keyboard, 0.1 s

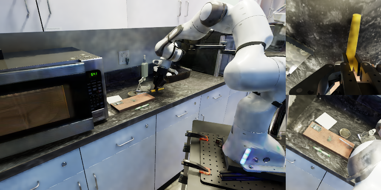R 90 456 1113, -32 91 -25, 58 -2 -82, 15. Camera 496, 0 41 91, 100 1 0

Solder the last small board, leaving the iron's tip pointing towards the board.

> a4 r13 s1 i1 e4 l4 x15
